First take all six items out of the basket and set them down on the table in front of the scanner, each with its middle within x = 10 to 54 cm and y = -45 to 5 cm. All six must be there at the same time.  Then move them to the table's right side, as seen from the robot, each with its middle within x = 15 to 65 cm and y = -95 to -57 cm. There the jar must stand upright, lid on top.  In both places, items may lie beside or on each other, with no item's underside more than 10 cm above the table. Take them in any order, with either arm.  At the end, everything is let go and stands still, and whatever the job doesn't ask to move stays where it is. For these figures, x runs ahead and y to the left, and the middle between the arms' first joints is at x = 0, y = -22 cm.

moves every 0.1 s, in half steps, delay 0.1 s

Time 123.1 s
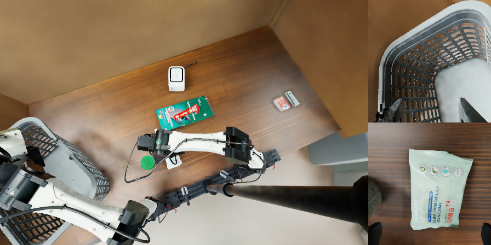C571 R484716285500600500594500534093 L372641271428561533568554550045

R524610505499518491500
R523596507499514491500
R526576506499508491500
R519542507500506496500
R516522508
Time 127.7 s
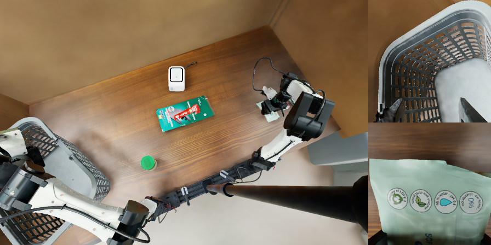C571 R617730345498600495594503535065 L371641271428561533568554550045

R513508522508490497490
R509496516505494498490
R506492511505494498490
R508492512505496498490
R506492511505496498490
R506492511505496498490
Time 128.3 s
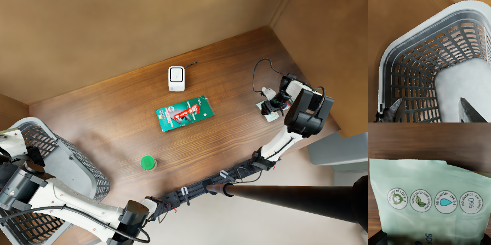C571 R618733346499600496592503538065 L371641271428561533568554550045

R506492511
R504492506
R503492508
R503492508
R503492508
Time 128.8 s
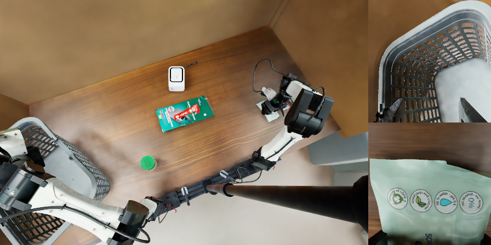C571 R619733347499600497592502540065 L371641271428561533568554550045

R503492508
R503494508
R502494505
R501496503
R501496503
R501496503
R501496503
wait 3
R500496500500500500520
R500494500500500500520
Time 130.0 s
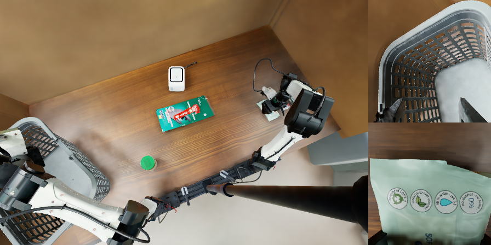C571 R619733348500600498592501540066 L371641271428561533568554550045

R500494500500500500516
R500494500
R499466497
R499438497
R497392501
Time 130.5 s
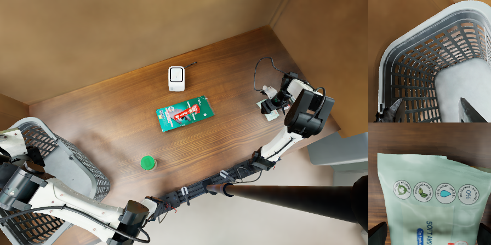C571 R619730348499600497592502540083 L371641271428561533568554550045

R494364504
R451384483506494500500
R408420466507488503500
R365466444502484507500
R344500427496484511500
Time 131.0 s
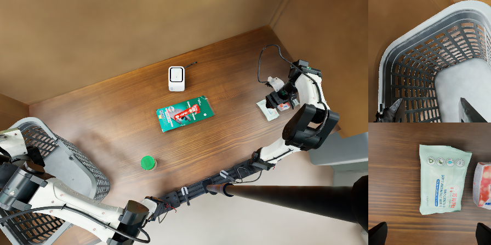C571 R612705345501600502590498544083 L371641271428561533568554550045

R339516418492486514500
R342516415492488514500
R344514416494490515500
R345516414492492514500
R348516411490494513500
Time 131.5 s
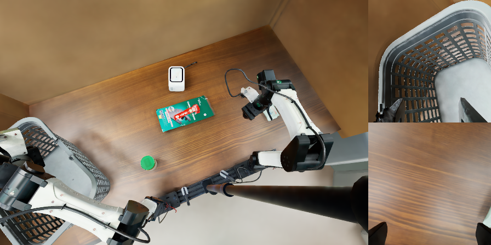C571 R580703332496600506580500560083 L371641271428561533568554550045

R350518410489496513500
R354516411489498511505
R355516414490500509505
R360518414491500507500
R360518418490500505500
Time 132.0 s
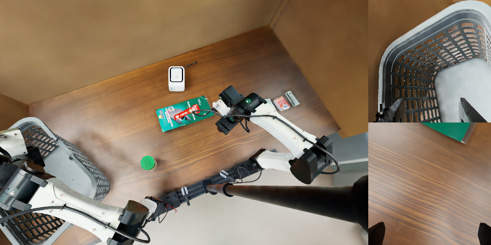C571 R547703317487599506569505572088 L371641271428561533568554550045

R359516422490500503500
R357512427495498502500
R358512428495498502500
R360514431497496501500
R359516432498494499500
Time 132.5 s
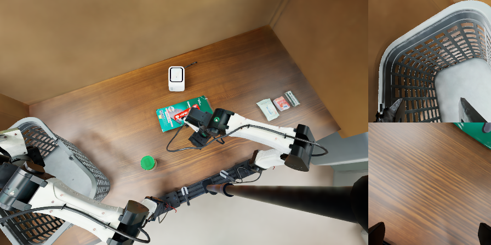C571 R516702301480598502560511579088 L371641271428561533568554550045

R360518431500492500500
R359520432502492501500
R360520431503490499500
R365522433503490499505
R373526434503488497505
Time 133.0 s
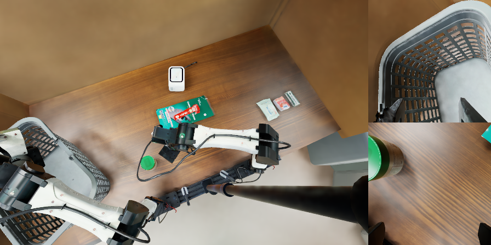C571 R484701287474596501550513585089 L371641271428561533568554550045

R399530446503490497500
R419532454504492495500
R433532461503494493500
R433534461504494495500
R458538471502496494500
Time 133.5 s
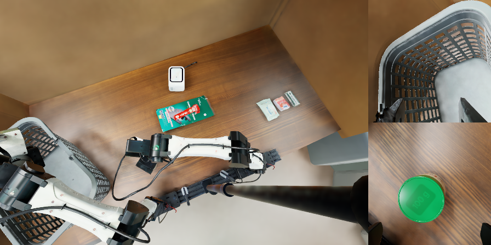C571 R463699278470595500543514589092 L372641271428561533568554550045

R485542479502498490500
R501540487502500490500
R500538489502500490500
R502540490502500490500
R500540489502500490500
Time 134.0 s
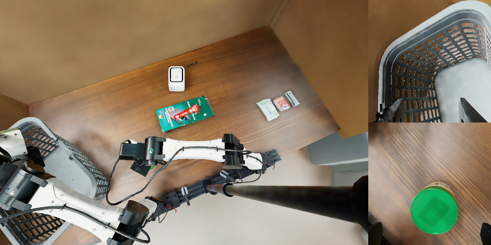C571 R459699276469595500542514590092 L371641271428561533568554550045

R502536490501500492500
R503524493500502494500
R503508497
R502504501
R502504501
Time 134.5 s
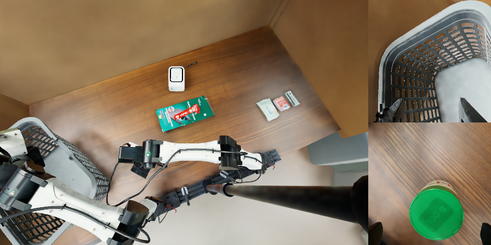C571 R459704275473596500542512590092 L371641271428561533568554550045

hold
hold
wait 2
R498528499500498494500
R496556499500498489500
R496582499499498485500
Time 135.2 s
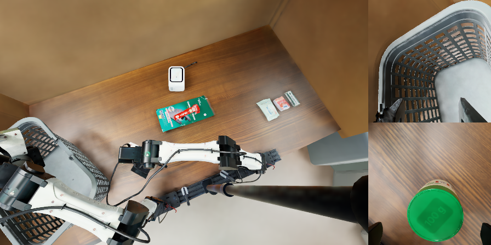C571 R459706275475597501543511590092 L371641271428561533568554550045

R498590499500498483500
R496570499500498489500
R494548500500498494500
R492518499
R492504499
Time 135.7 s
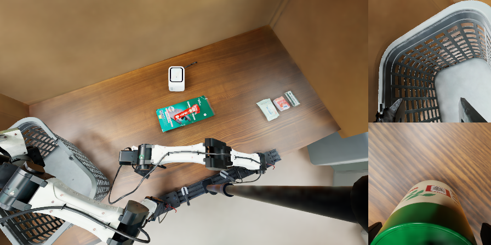C571 R460723275487599500544505590092 L371641271428561533568554550045

R492496499
R490494498
R490494498
R492494499
R494496500
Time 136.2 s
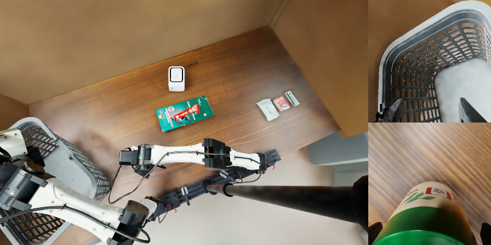C571 R460723275487599500544506590092 L371641271428561533568554550045

R496498499
hold
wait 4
R500498500499500502460
R500498500499500502460
R504498501500500500460
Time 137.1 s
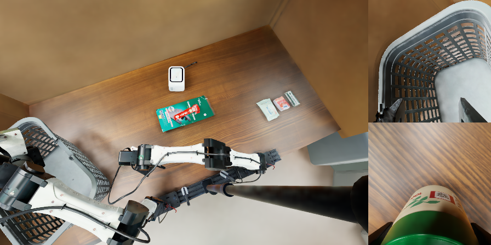C571 R459723274485599500543506590070 L372641271428561533568554550045

R506500500499500497460
R506500500499500497460
R504498500501500498460
R511470504499502504490
R515442506499502508490
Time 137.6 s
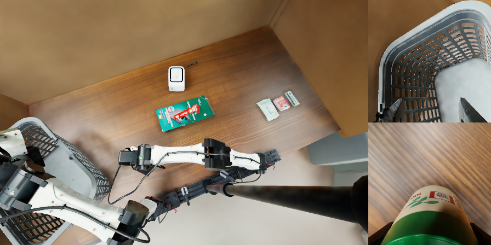C571 R459723274485599500543506590068 L372641271428561533568554550045

R556422526500508511490
R587400547501514515490
R615404562500520517490
R623422580500526517490
R635454582499528508490
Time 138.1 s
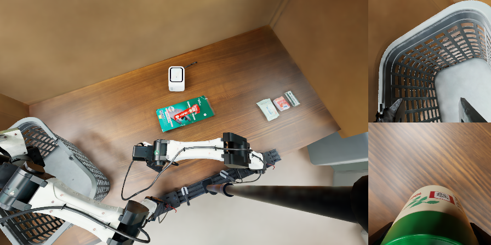C571 R476714279483599501547507588068 L372641271428561533568554550045

R641476578499528504490
R639480573499526504490
R637476572500524506490
R633474571499522508490
R634478569499520508490
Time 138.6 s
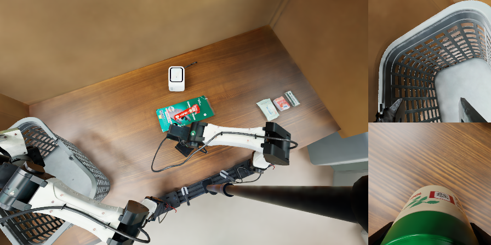C571 R507712296485599505563506577068 L372641271428561533568554550045

R635484567500520506490
R636486563500518506490
R637490562499516504490
R638490560499514504490
R636492559499512504490
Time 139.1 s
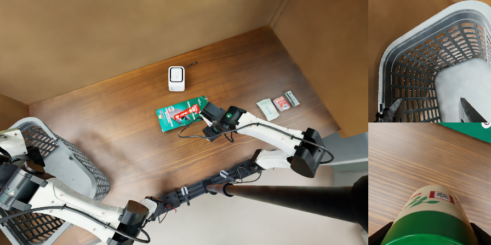C571 R538710312486599508578506563068 L372641271428561533568554550045

R637494557499510504490
R634494558500508504490
R633496556500506504490
R633496556500504504490
R630494557500502504490
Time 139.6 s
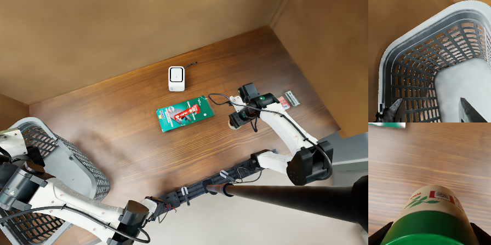C571 R569710325489599508588506546068 L372641271428561533568554550045

R625502565502502505490
R622504573505502504490
R594530562507500505490
R567552549507498505490
R530552527504496506490
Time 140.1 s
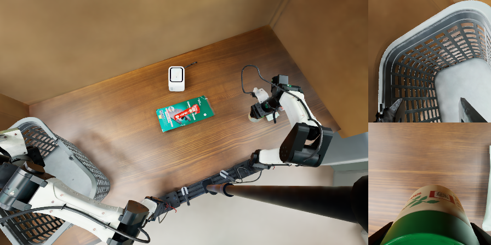C571 R596715337490599508592506538068 L372641271428561533568554550045

R510548508502498507490
R498532495499498508490
R495516496499500508490
R496506499500502506490
R496504499502502507490
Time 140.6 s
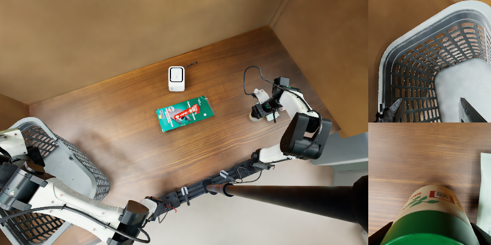C571 R599721339490599509591506540068 L372641271428561533568554550045

R496504499502502507490
R496504499500502506490
R496502499
hold
hold
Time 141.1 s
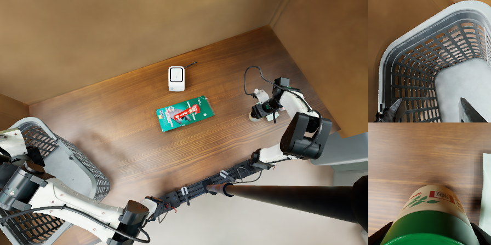C571 R599722339488599509592507540068 L372641271428561533568554550045

hold
hold
hold
R500500500500500500520
R500498500500500500520
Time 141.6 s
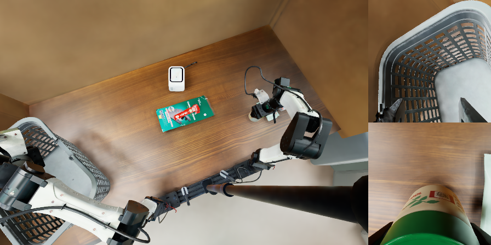C571 R598722339487599509592508539069 L372641271428561533568554550045

R500496500500500500517
R502496501
R502468501
R502440501
R504390512505500498500
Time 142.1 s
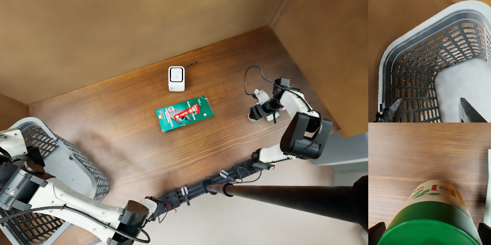C571 R598721337486599506592511539087 L372641271428561533568554550045

R506352524514500497500
R479346526520490497500
R448360523522482498500
R401418513519468501495
R364464507519458505495
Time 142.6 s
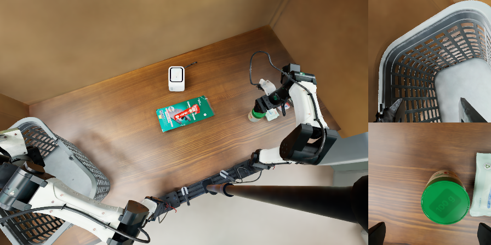C571 R593698338485599506589510545086 L372641271428561533568554550045

R347494496514456508493
R346508488512458509495
R348514484509460510494
R348514482509460510495
R348516482507460509494
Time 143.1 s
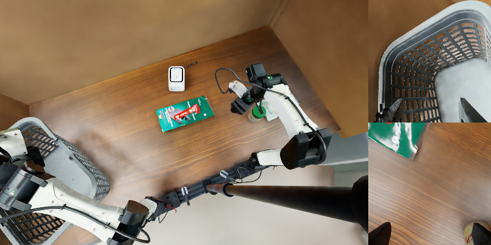C571 R562698339477597510567508574075 L372641271428561533568554550045

R349524480503460508495
R349528480502458507494
R347522486505458508500
R342510492509456510494
R341506496511456511495
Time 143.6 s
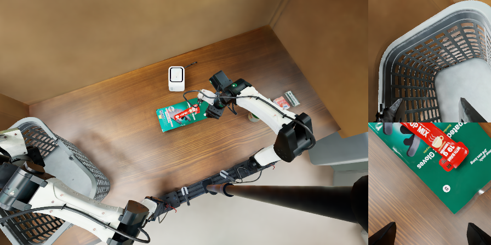C571 R530705335470595504538508592066 L372641271428561533568554550045

R339506495511454511494
R339510494511452511500
R338510491513450511494
R336510490513448511495
R342508488513448511494
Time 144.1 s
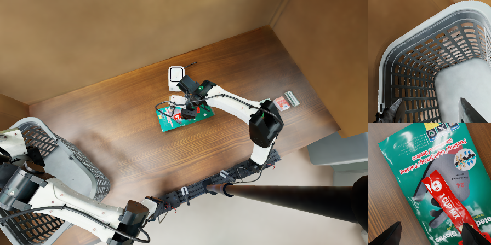C571 R498710335464593499507504600056 L372641271428561533568554550045

R346508488513448511500
R375506486512456509500
R396504486510462508500
R417502487508470507500
R421500489508472507500
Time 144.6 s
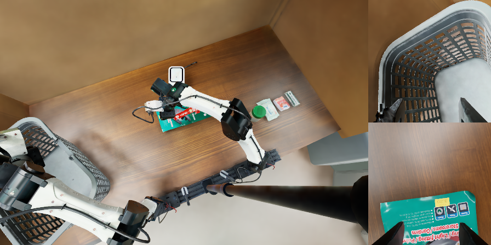C571 R472713334461592493480498598052 L372641271428561533568554550045

R445498487504480506500
R466498487503486503500
R484494487501492503500
R485492490503494503500
R485494490501494503500
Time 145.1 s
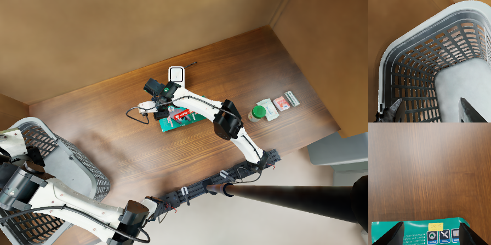C571 R465714334460591491471497596052 L372641271428561533568554550045

R487494489
R489496489
R493500491
R495500496
hold
